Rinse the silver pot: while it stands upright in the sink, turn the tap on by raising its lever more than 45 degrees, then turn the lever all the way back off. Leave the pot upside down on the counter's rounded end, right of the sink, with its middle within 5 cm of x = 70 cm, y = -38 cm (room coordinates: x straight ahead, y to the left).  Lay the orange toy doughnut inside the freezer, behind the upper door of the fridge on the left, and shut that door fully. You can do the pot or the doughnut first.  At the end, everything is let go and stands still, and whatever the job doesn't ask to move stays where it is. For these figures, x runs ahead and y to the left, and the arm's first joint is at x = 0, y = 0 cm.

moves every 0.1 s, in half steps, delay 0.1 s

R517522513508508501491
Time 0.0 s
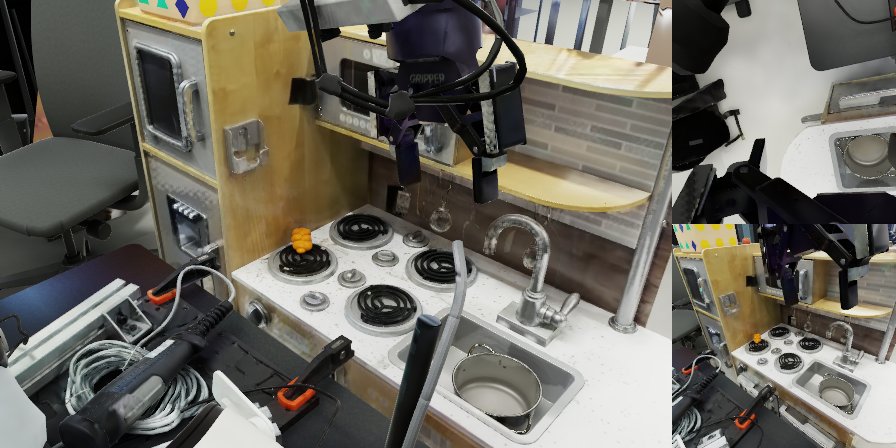C531 R524562360513597479446525580089e414450334

R532544527516516503491
R547562538522522504493
R558572543527526506492
R566574547527526506492
R568574549527526506493
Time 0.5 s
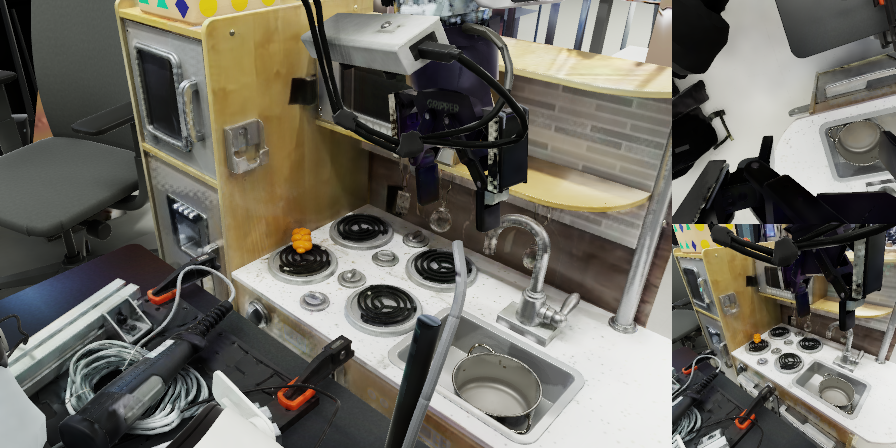C531 R528570365510599489453515587075e422450337

R570572550527524506492
R570572550527524506492
R570572548526522504493
R572572548524522504491
R572574548524522504491
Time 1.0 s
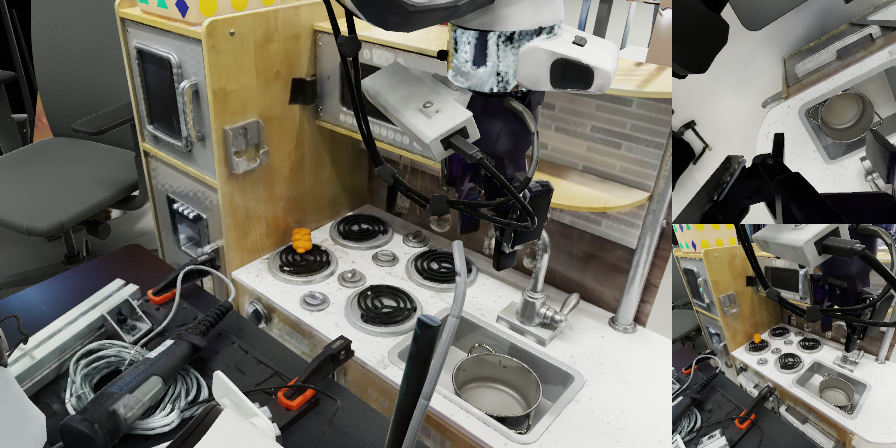C531 R538583373506600505469497595063e438453345

R572572546524522504491
R572574548526522504491
R572574548526522504492
R572574546526522504493
R574574546528522504492
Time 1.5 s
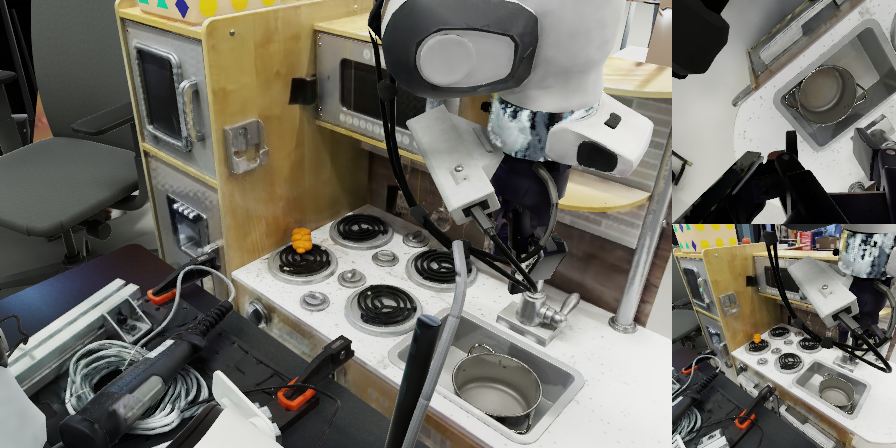C531 R548596382505598520485481597046e453460352

R576576548528522502492
R576574546528522502494
R576576546528524502491
R576576548528524502491
R574574548528524502493
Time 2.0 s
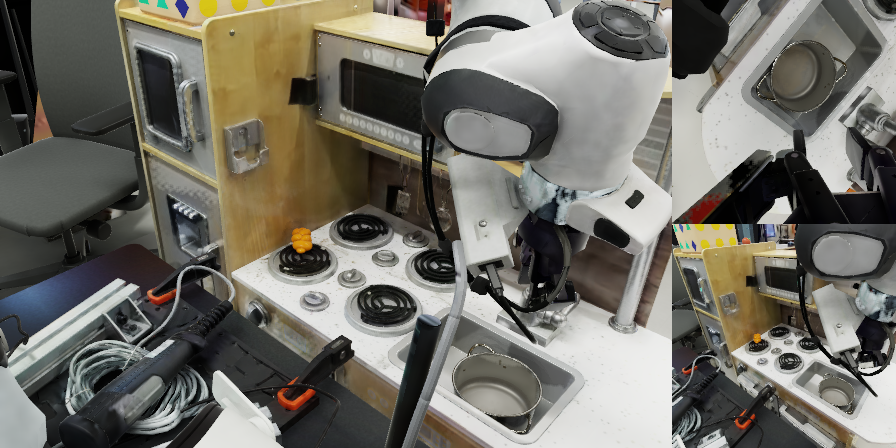C531 R558609390507593535501465594032e468470355

R576574550528524502492
R576574550530524502492
R578574550530524502494
R578574552530524500493
R581572554528524500493
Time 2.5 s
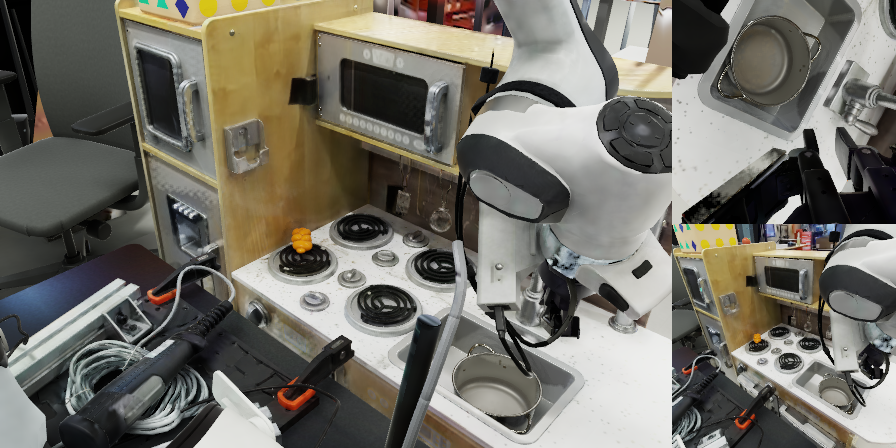C531 R568621398510587549516450585020e480483354

R581570558528526500493
R566552545522520498500
R566550549520518498495
R569548553522518498495
R575548560524522498495
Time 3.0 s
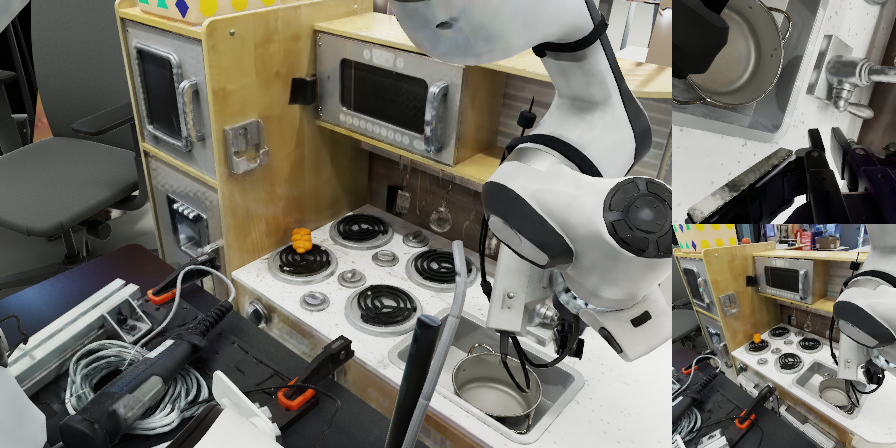C531 R577632407515579559527439575011e489498353

R564542549520518498500
R565540553518518499500
R569538559518518501500
R572534566518520501500
R563528557516518501500
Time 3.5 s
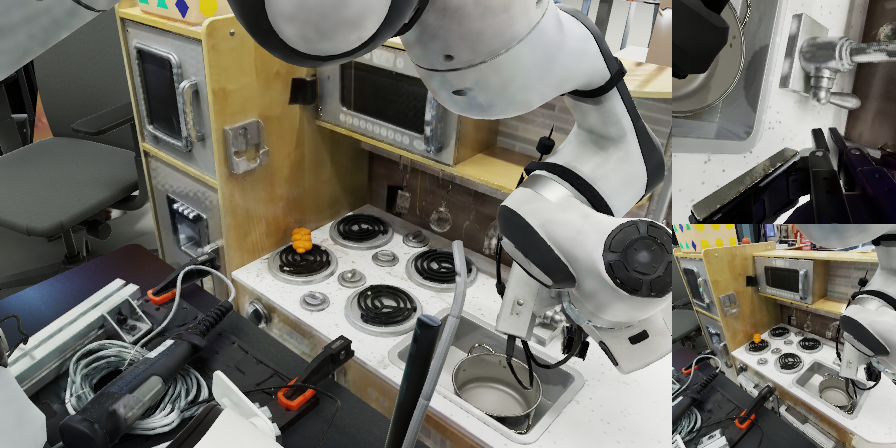C531 R586638417520573566534432565008e494510354

R557528554514516501500
R552526548510516501500
R548522544510514501500
R543518541508512501500
R537516535508512499500
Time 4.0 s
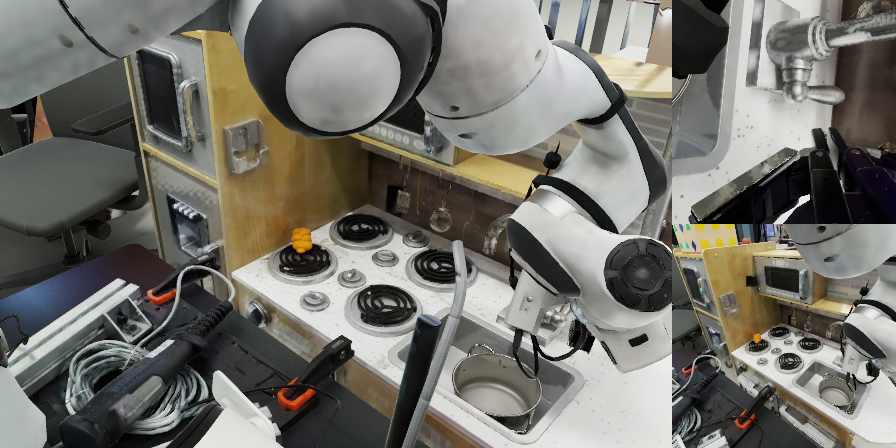C531 R593642425524568569538428558008e495521357

R532514527506510500500
R528512524506510500500
R526512520504510502500
R526512520504510502500
R524512520504508502500
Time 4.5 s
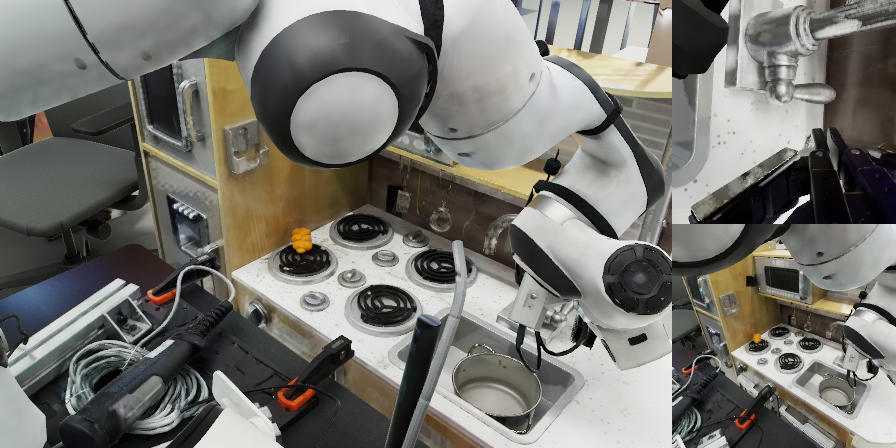C531 R597643429526566571540426554008e495527359

R519510516504508500500
R515510511502506500500
R511508507
R510506505
R508504505
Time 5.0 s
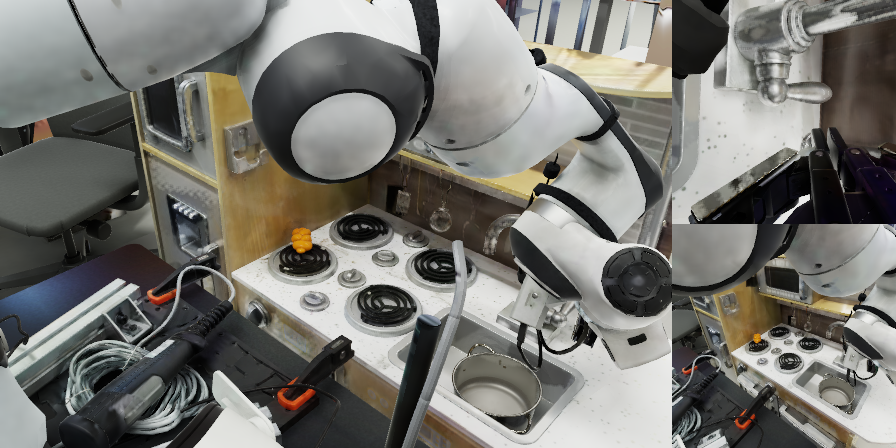C531 R599644431527565571541425553008e495530360

R508504505
R506504503
R504504504
hold
hold
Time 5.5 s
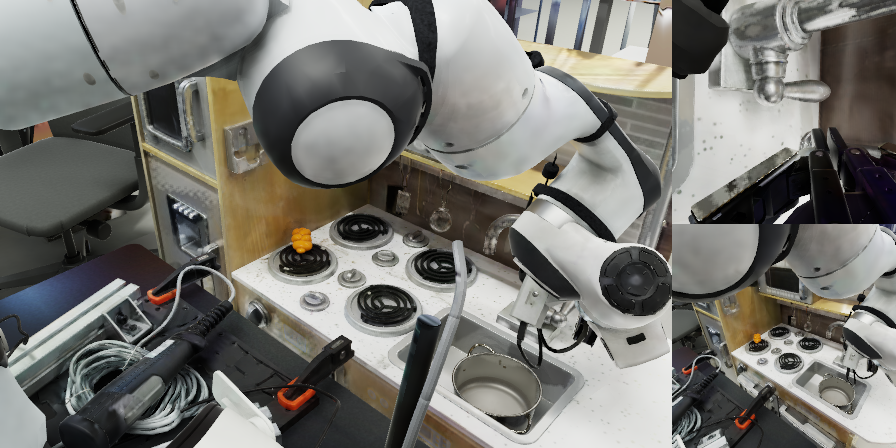C531 R600645432528565571542425551008e495532361

hold
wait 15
R501510512
R506520524
R511532535
R518542543
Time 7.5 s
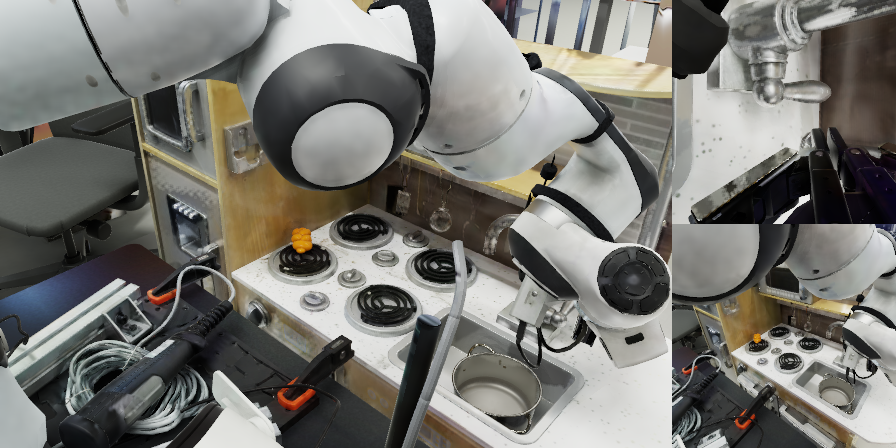C531 R600646433529565571542425551008e495534362

R522548546502498502500
R524550546
R515540537
R506528528
R496518522
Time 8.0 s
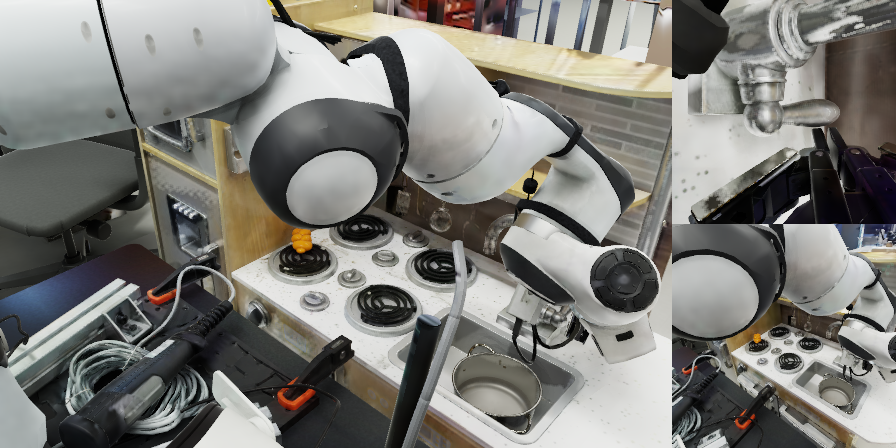C531 R601652440528565570544426551008e492545367

R486510525
R486508523
R486508521
R484498519
R479490516
R477480512
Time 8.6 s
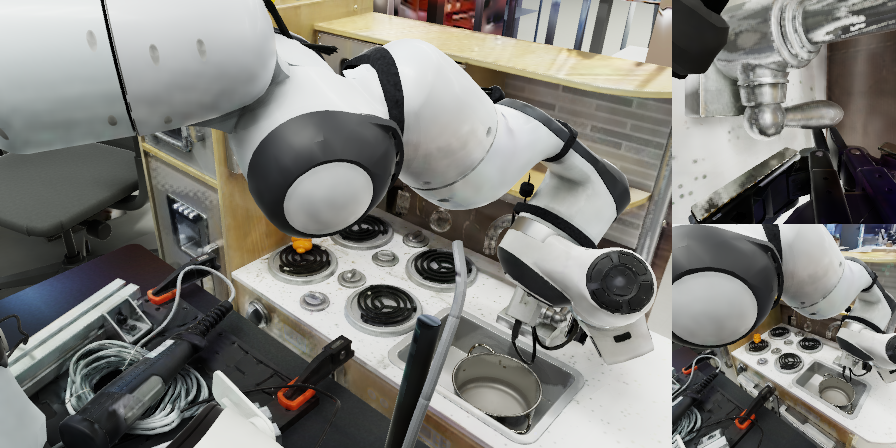C531 R602652441529565570543426551008e491546368

R473474508
R468468503
R464464499
R461466493
R457468489
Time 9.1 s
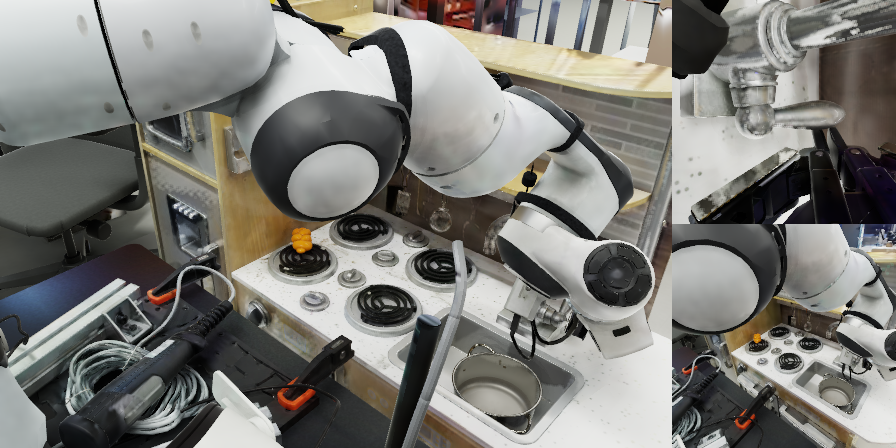C531 R601649440530565570543425550008e492542367

R457474489
R457480489
R457484489
R461488493
R466490497
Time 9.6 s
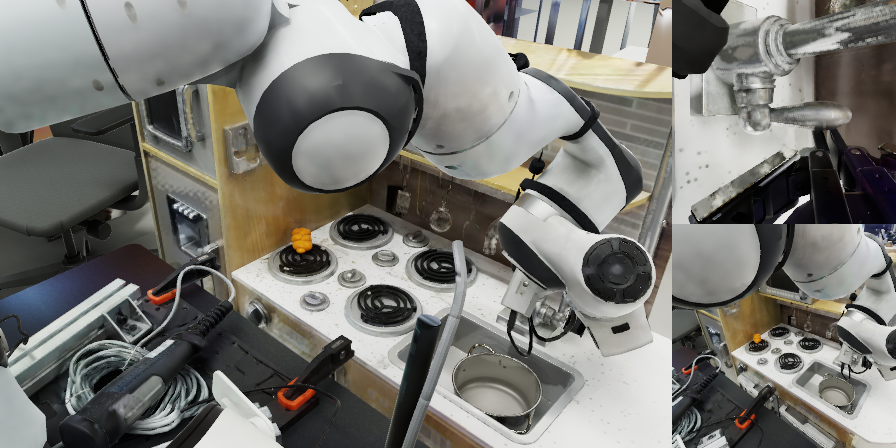C531 R599646438529564571544425550008e494534364

R470492500
R472494504
R474494506
R477494508
R477496508
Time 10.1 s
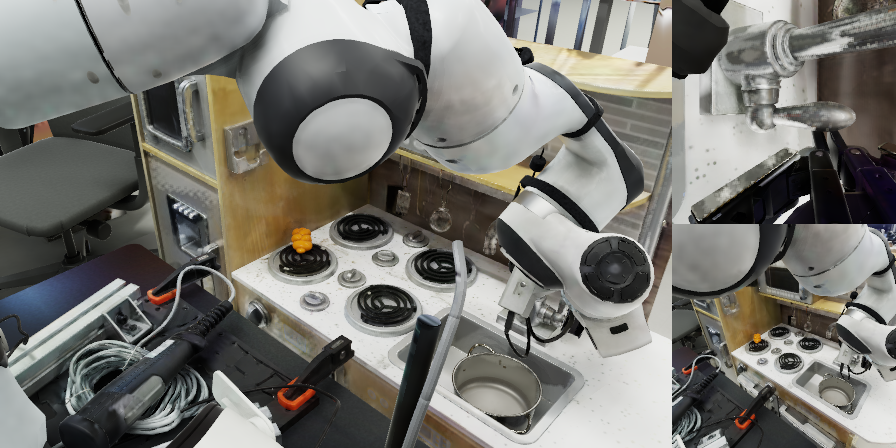C531 R597645437529565570543426551008e494532363

R479496510
R479498512
R481498514
R483500513
R483500515
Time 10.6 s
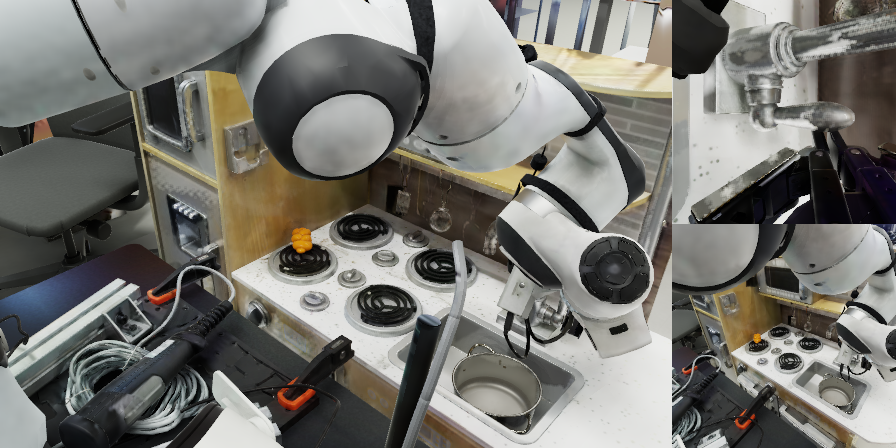C531 R597645436529565570543425551008e495530362

R483500515
R494500502
R505498490
R494496470
R480492451
R467488435
R456480427
R451478446
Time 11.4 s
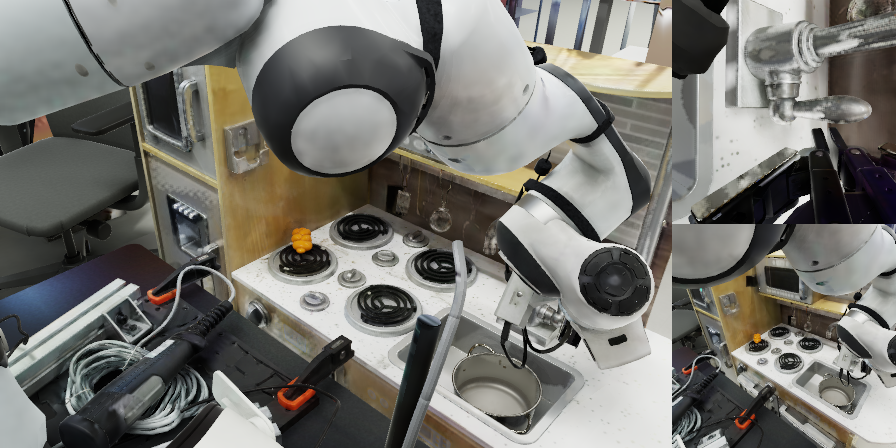C531 R594646431528565570543426551008e495527359

R449478468
R453482494
R459486509
R477490508
R492492501
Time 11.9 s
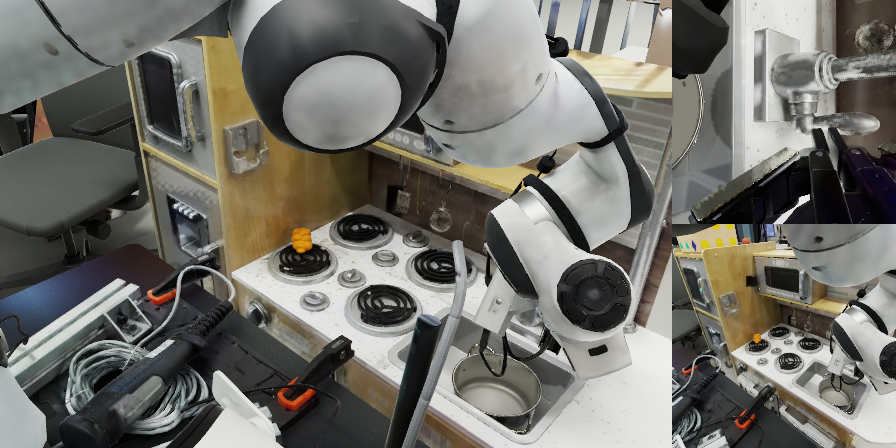C531 R585644428527564572543425550008e496520352

R514486503
R533480511
R544480522
R553484534
R557496539
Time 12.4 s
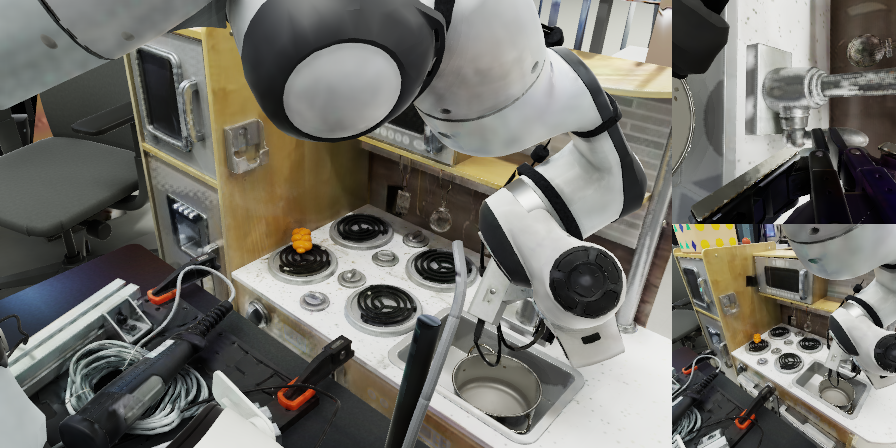C531 R585641431526564573543425550008e496519354

R561510539
R554518526
R552530522
R549534516
R549536514
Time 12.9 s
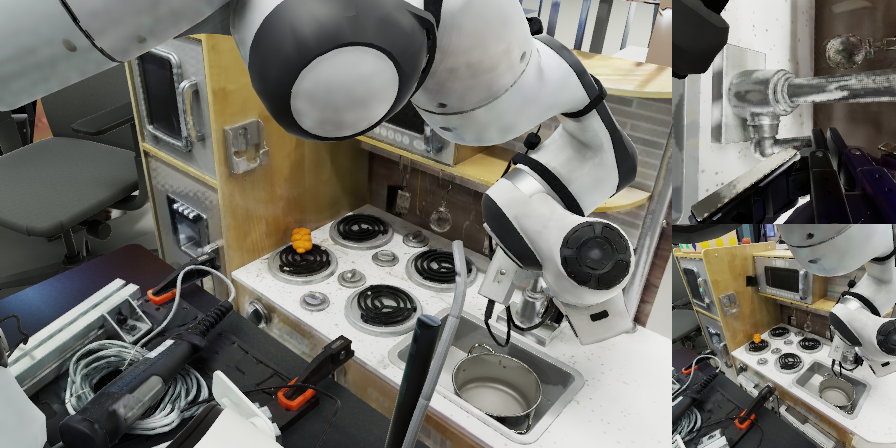C531 R589640438527564572543425551008e495522359

R545530512
R539526511
R537524509
R535524507
R535524507
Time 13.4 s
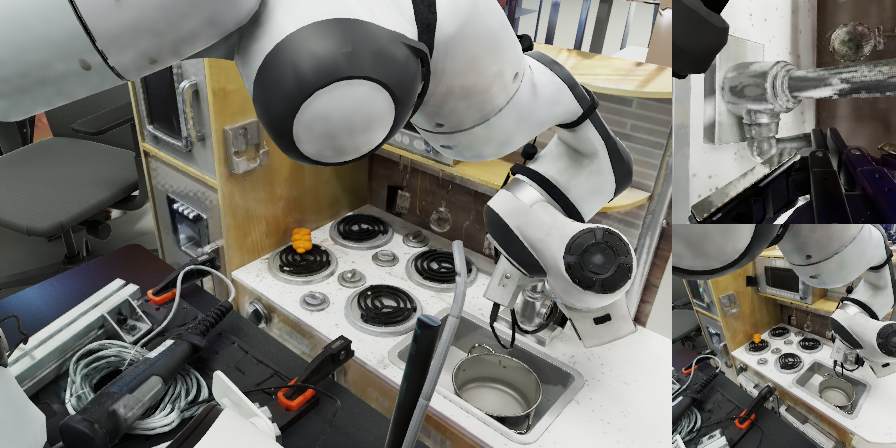C531 R592644440527565571543425551008e495528362

R533526507
R533526507
R529522506
R526518504
R524514500
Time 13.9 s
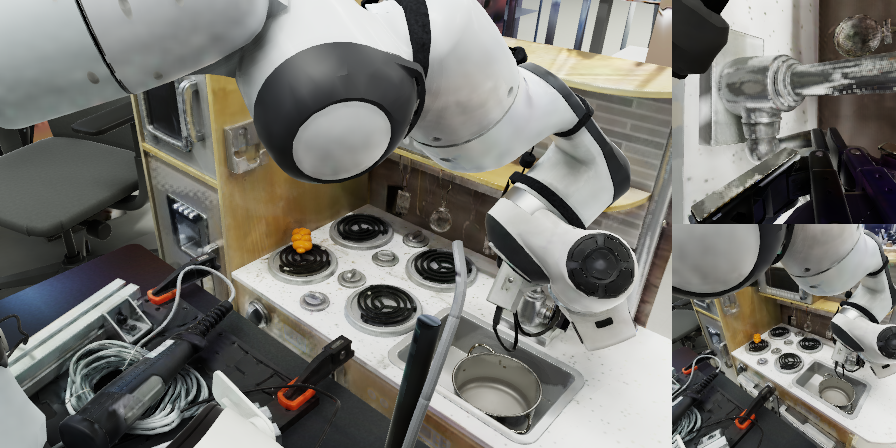C531 R594646441527564571543425551008e494532364

R524510498
R522510498
R522510498
R520508498
R520500500
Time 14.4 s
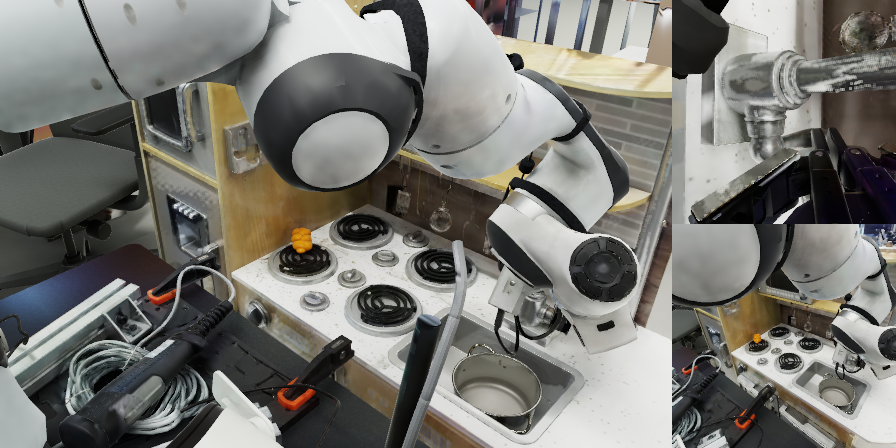C531 R594648441527565571543426551008e494534364

R500500500500500500500
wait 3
R497484490
R494466480
R478454458
R465440437
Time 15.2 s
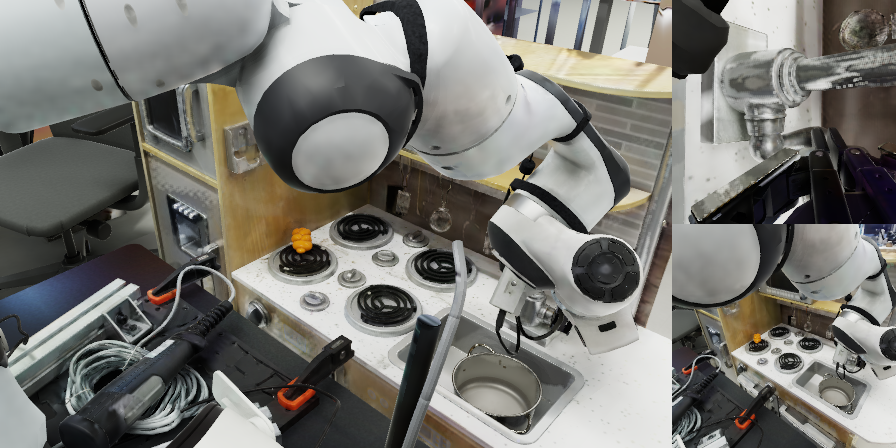C531 R594648441526565571543426551008e494533363

R462434431
R450436430487490493500
R436442433475480488500
R423452442464470483505
R415460447456466482505
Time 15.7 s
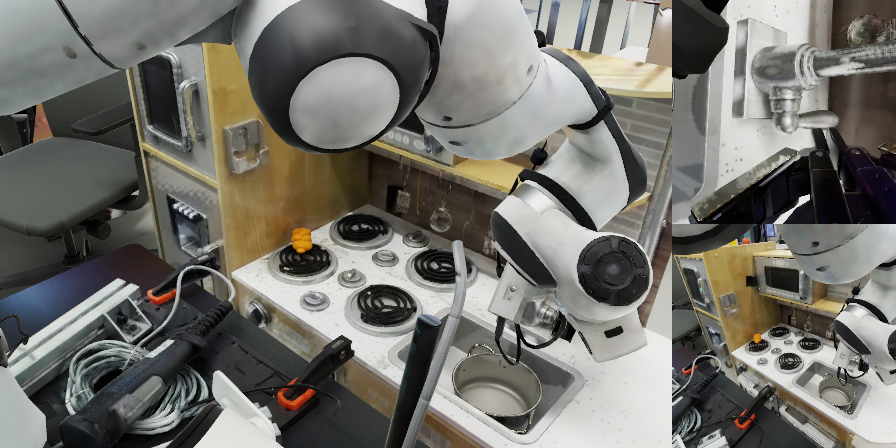C531 R589643431524567570539427556008e495522358

R412468449454462480506
R412474451454462480500
R412478455454460480500
R412482457454460480500
R415486463456460478500
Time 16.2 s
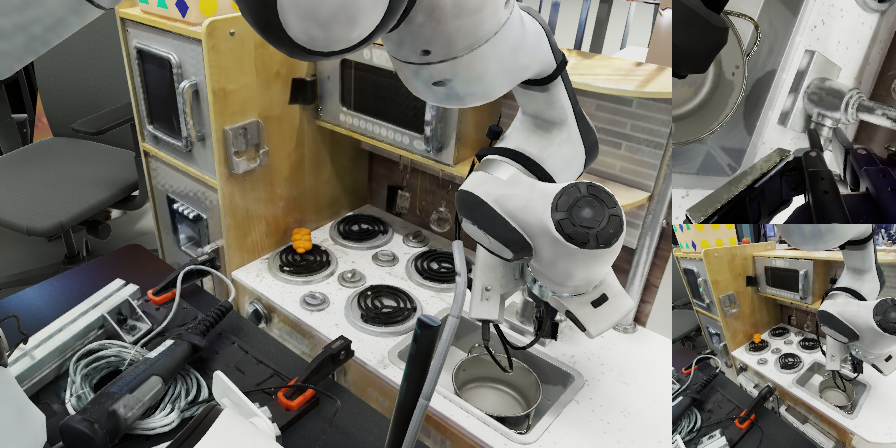C531 R576642426518581556518441579015e492509361

R417488467458458477500
R421490470460458477505
R425494472460456477505
R430494476462456475505
R434496479462456475500
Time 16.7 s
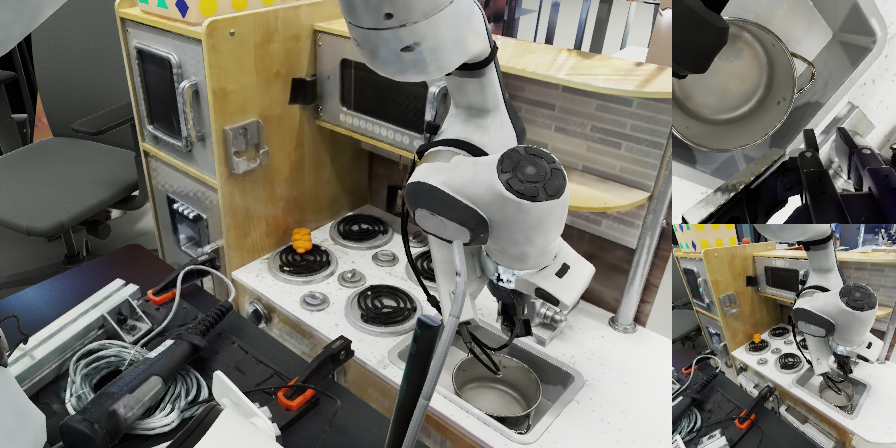C531 R563646423516590540491461592020e487503369

R438498483464456475500
R444498482466454473500
R451500486466454473500
R455500486468454473500
R471494486474466480500
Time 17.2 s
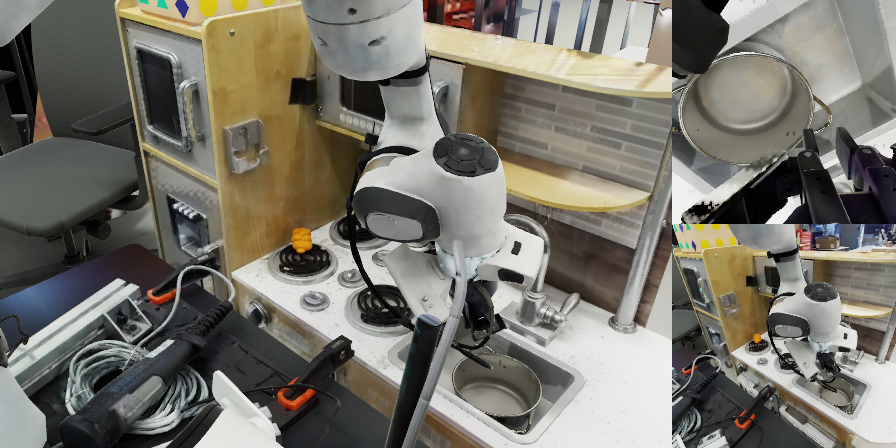C531 R552650422520595525463483592021e482502377

R477496488476468480505
R485500489476468478505
R489500489480470480500
R491504491482474481500
R495504490485478485500
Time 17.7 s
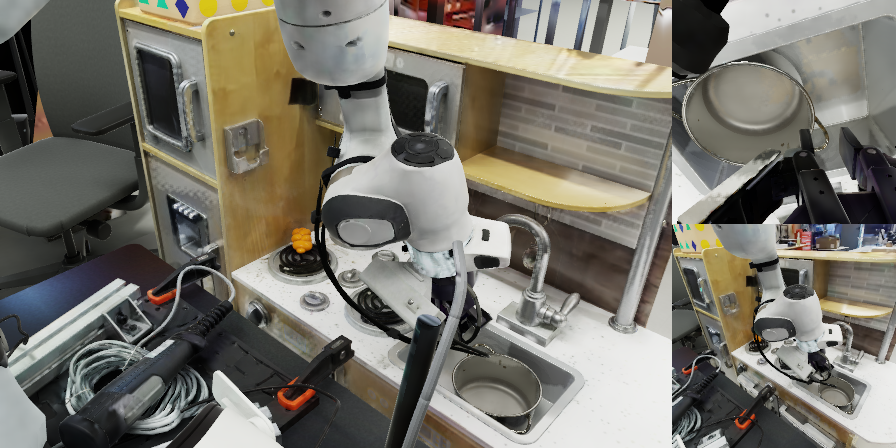C531 R547653422526595517447500585026e478503384

R499504490485478485500
R499502492485480485500
R498502496487480485500
R498500498489482487500
R502496498491486489500
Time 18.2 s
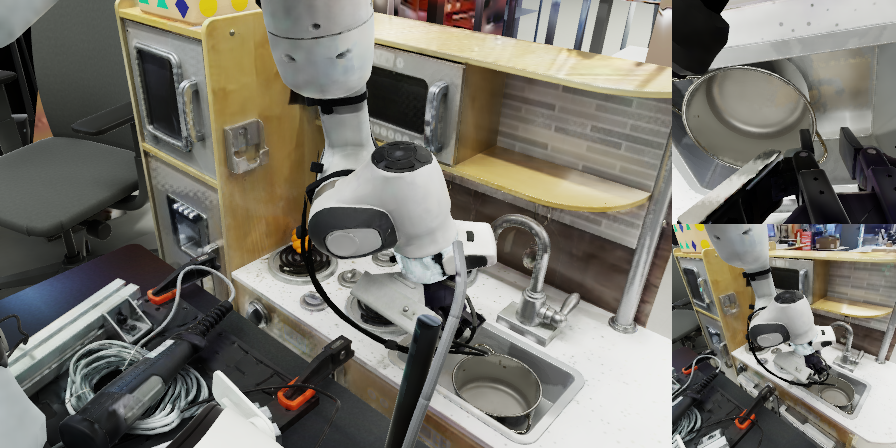C531 R545656421530595512439509579026e476506388

R506490496493490493500
R508486495496492494500
R508484497498494494500
R508484497500494494500
R506486498500496496500
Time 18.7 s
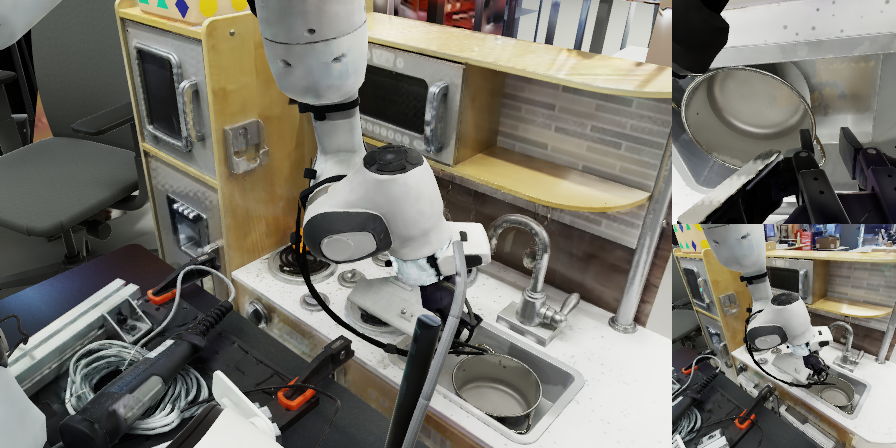C531 R545657421532594511436513576026e475507390

R502490500
R498492500
R496492500
R496494500
R496494498
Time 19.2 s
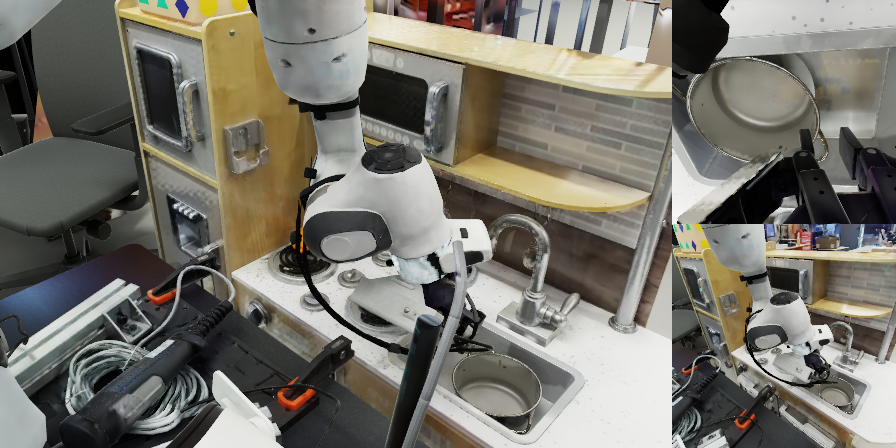C531 R546656421534594511435515575026e476507390

R496496496
R496498498
hold
hold
hold
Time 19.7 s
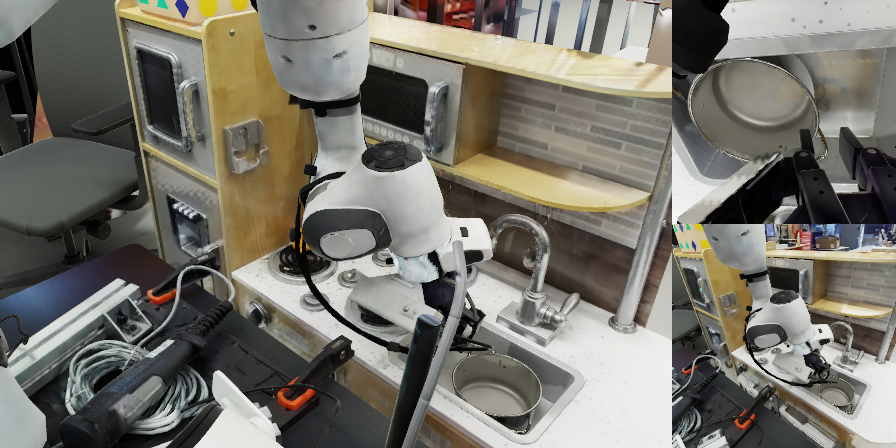C531 R546655421533594511436514575026e476506389

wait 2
R510524503
R517544507
R519548507
R525558508
R529562510
R531560510
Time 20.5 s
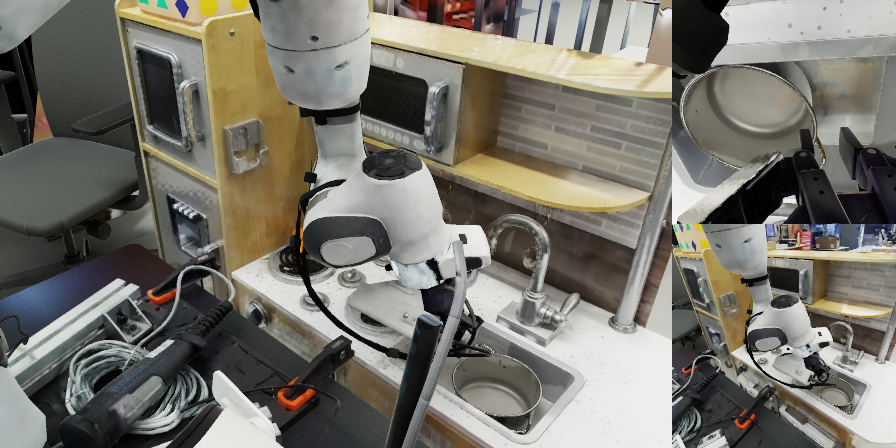C531 R546659421533594511435514574026e477509389

R531556510
R527548510
R525542510
R523538510
R521536508
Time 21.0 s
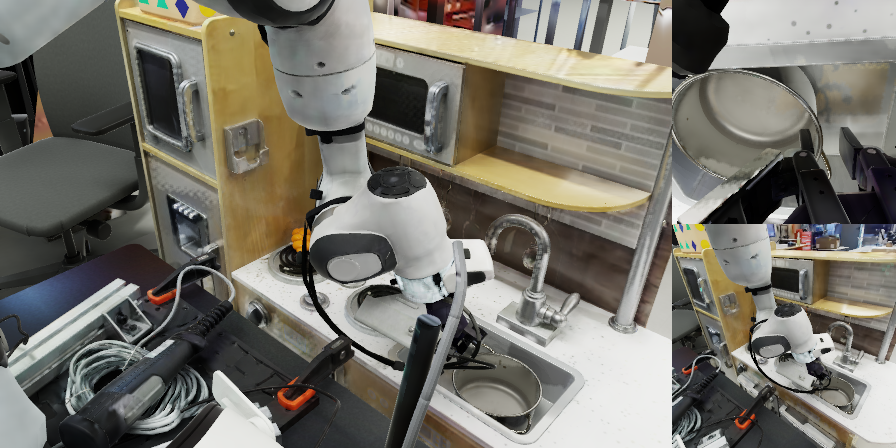C531 R548665422533594511434515574026e478515390

R521536508
R519538507
R519536507
R517532507
R515528507
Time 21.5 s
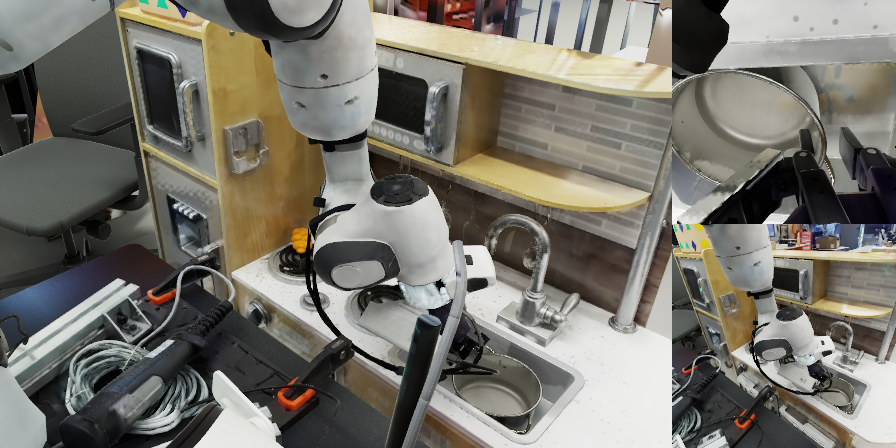C531 R549667422534594511435515574026e478518391

R513524507500502500474
R512522505500502500474
R510520505500502500477
R508518505500502500488
R502516504500502502493
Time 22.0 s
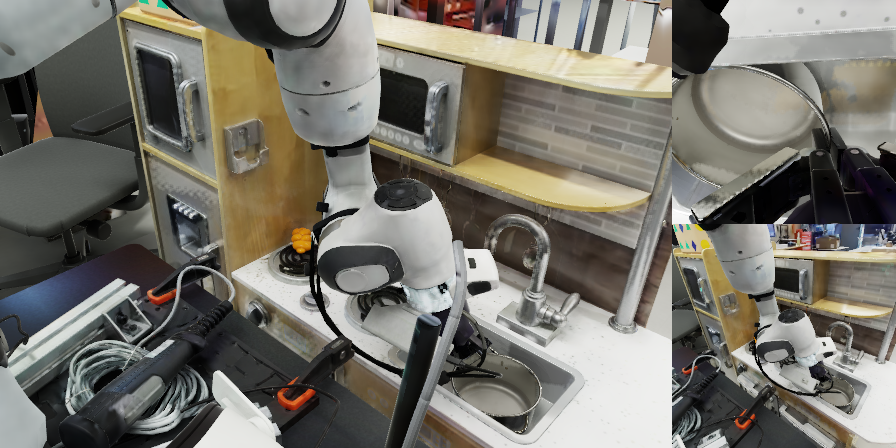C531 R551669423534593511435515574007e479520391

R498514500500502502493
R496514500500502502494
R494514500
R494514498
R494514498
R494514498
R494514498
R494514498
R494514498
R494514498
R494514498
R494514498
R494514498
R494514498
R494488498
R494464498
R496426496
R498390494
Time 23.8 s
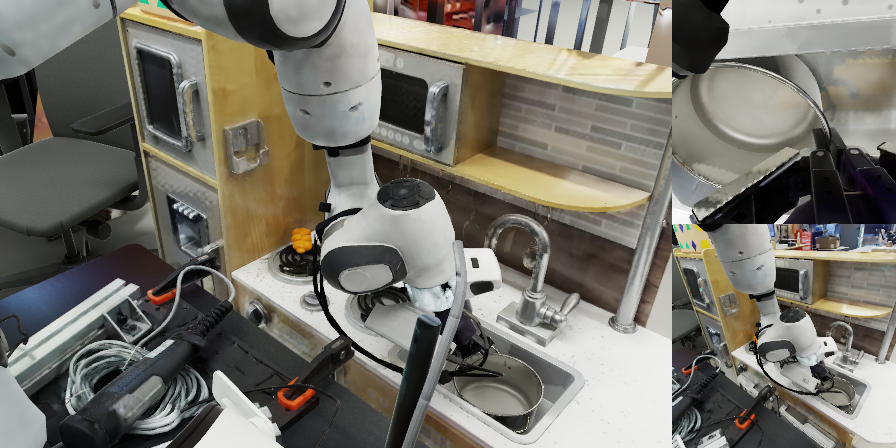C531 R552668423534593511436514575007e478519391

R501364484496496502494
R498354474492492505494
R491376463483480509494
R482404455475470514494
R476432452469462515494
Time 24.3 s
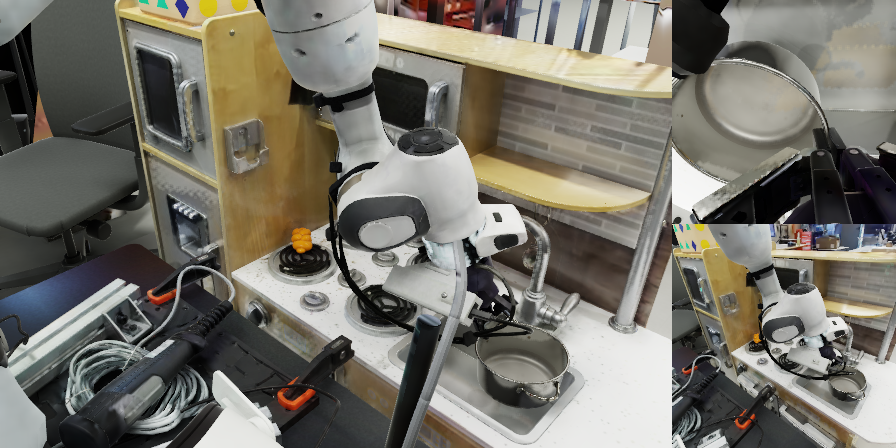C531 R557650422533594510431517571003e473506392

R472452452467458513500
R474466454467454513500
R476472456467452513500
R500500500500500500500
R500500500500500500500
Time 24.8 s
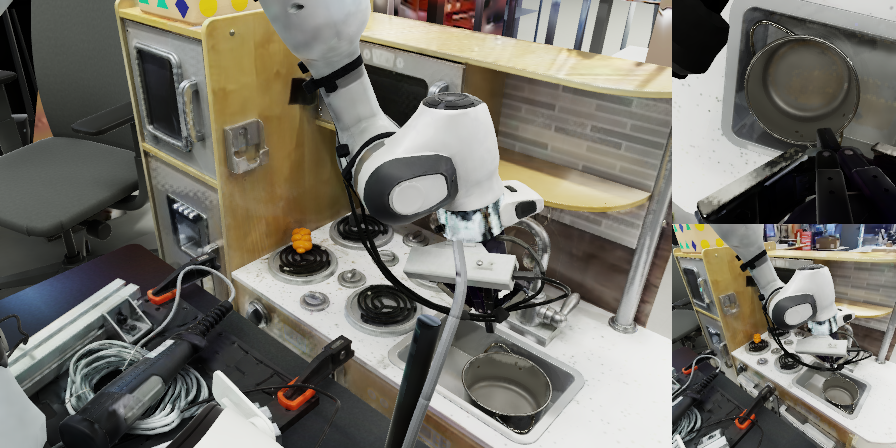C531 R557643416526597498416523549000e466499395

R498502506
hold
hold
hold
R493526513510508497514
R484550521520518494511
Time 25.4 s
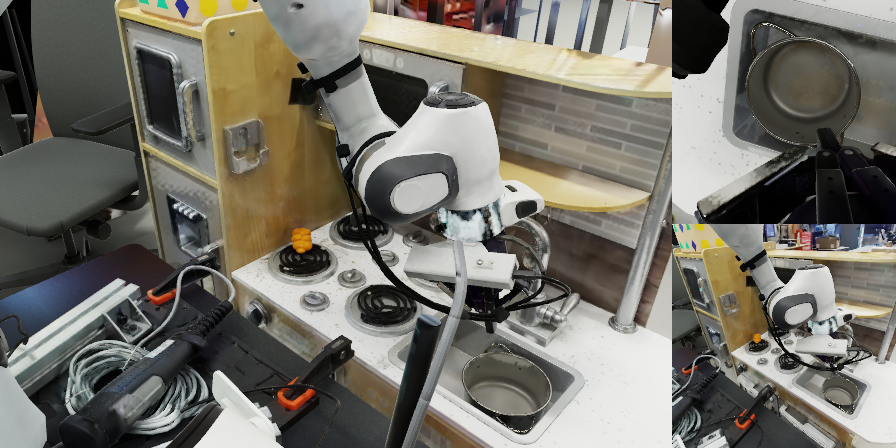C531 R557643416526597498417523550001e467500395

R476574528527528492520
R476586526529532492510
R482588524527532492517
R492580523525530492508
R499556518520522494508
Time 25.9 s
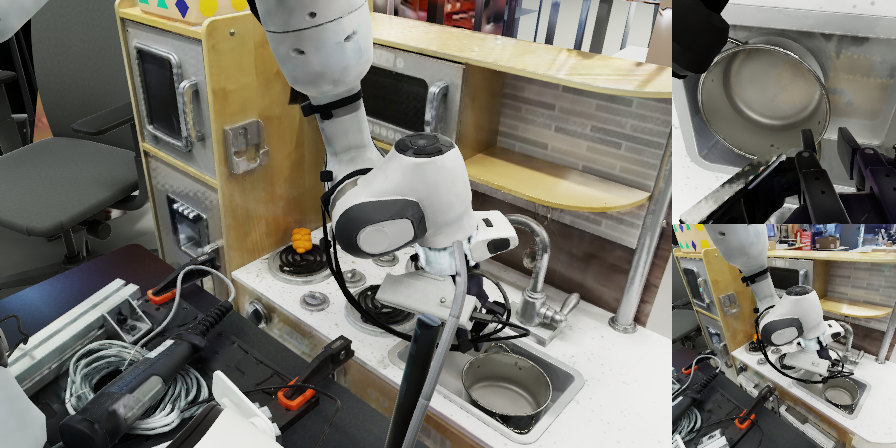C531 R551656420529595508425518564027e473507393

R511548515514516495500
R517540513510512495500
R519534512508510495500
R517532511506508498500
R515530509504506498500
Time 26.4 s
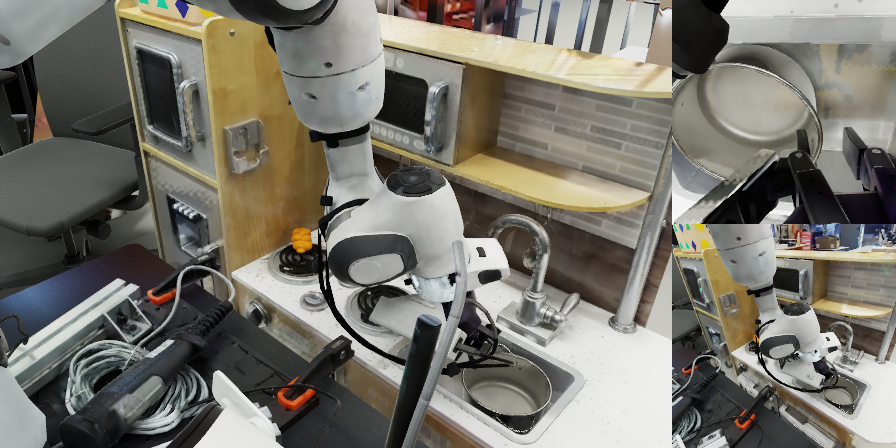C531 R552665422531594512430514570031e478516390

R515526507
R512520505
R510520503
R510518503
R510520501
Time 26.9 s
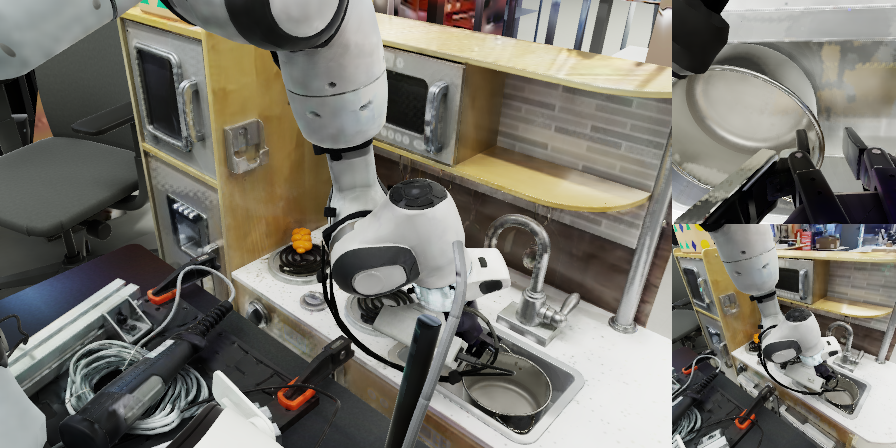C531 R553670424532594512431514571031e479521390

R510516501
R508510499
R506506498
R506502498
R504500498
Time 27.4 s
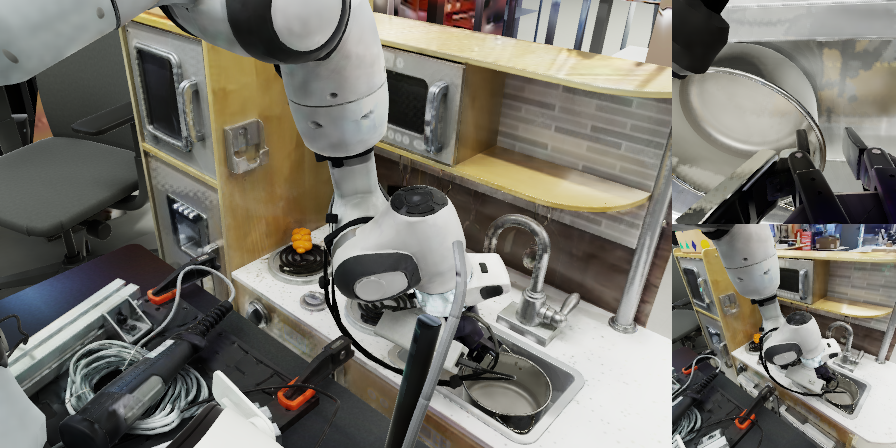C531 R554672424532594512431514571031e479523390

R504500496
R502500496
hold
hold
hold
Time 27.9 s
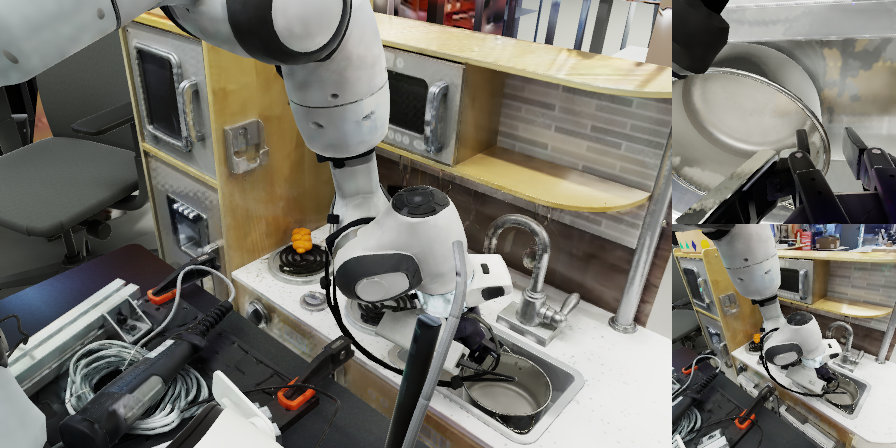C531 R554672424532594512432514572031e480523390

hold
hold
R500500502500500500469
R500500502500500500469
R500500502500500500472
R500500502500500500482
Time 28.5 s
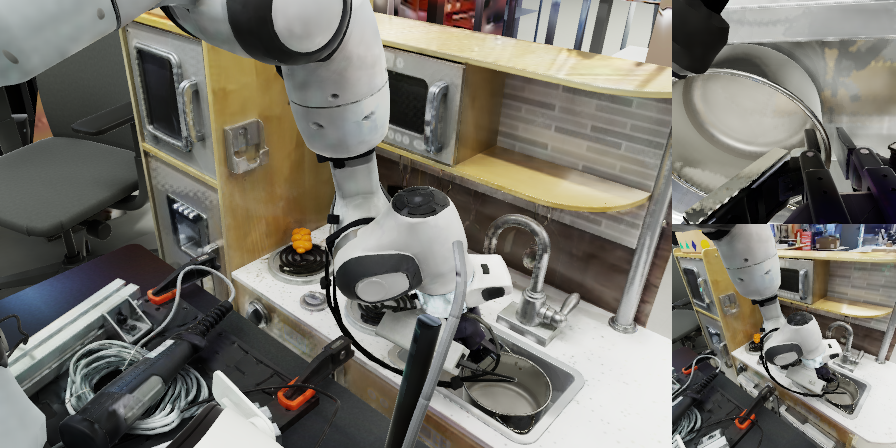C531 R555672424532594512432514572013e480523390

R500500500500500500492
R500500500500500500493
R500500500500500500493
R500500500500500500493
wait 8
R500490500
R498480500
R498464500
R498448500
R498434500
R492424497
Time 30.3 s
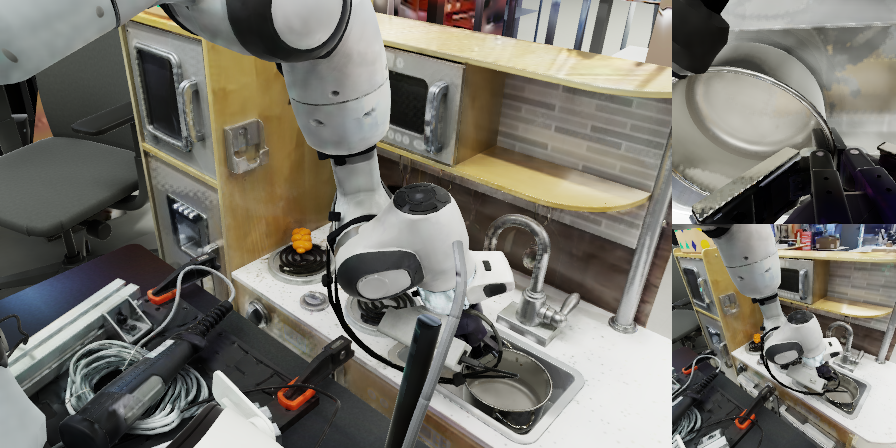C531 R555670424533594513432514572007e479522390

R492434495
R485450493
R479468490
R477480488
R479484488
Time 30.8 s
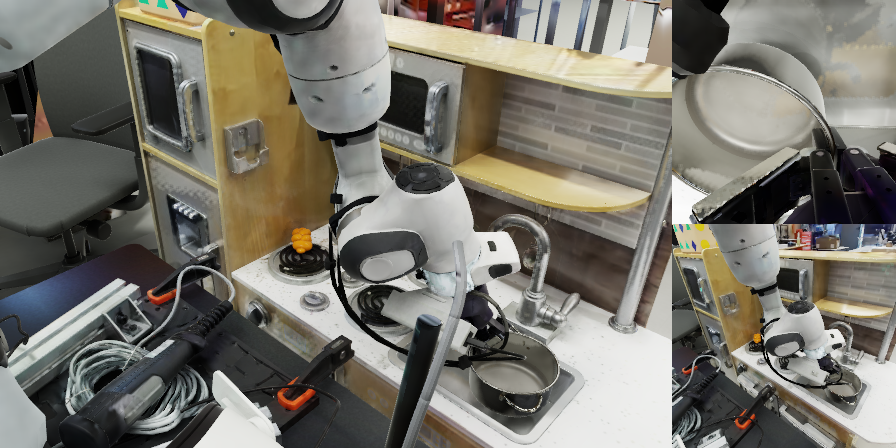C531 R557663425534593513432514572007e479517390

R481484490
R485484491
R490484495
R494490498
R498496498
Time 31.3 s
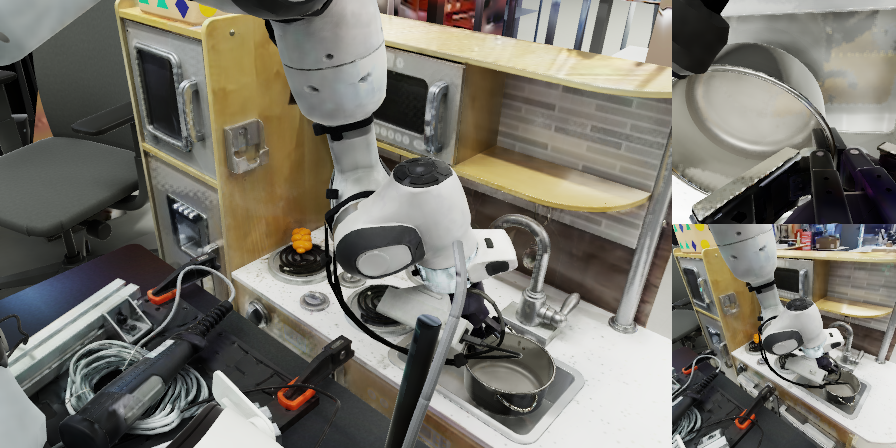C531 R555661424532594512432514572007e478514390

hold
R502506500
R502506502
R504506502
R504504504
R504504504
R504504504
R504504504
R504504504
R504504504
R504504504
R504504504
R504504502
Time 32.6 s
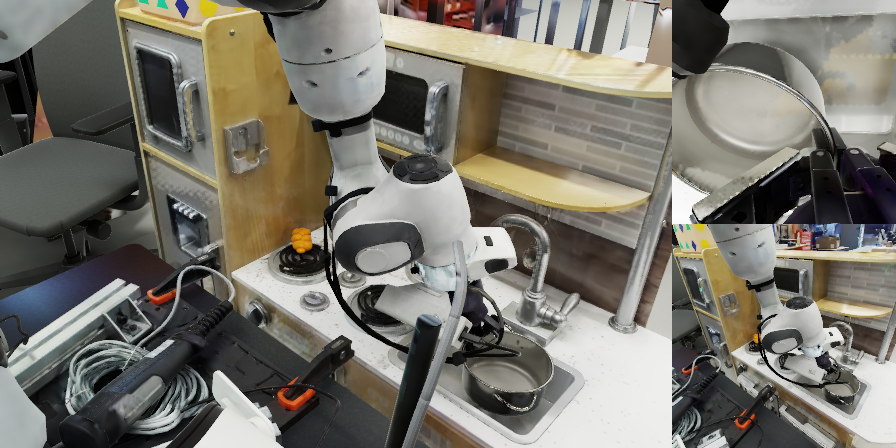C531 R554661424532594512432514572007e477513390

R504502502
hold
hold
hold
hold
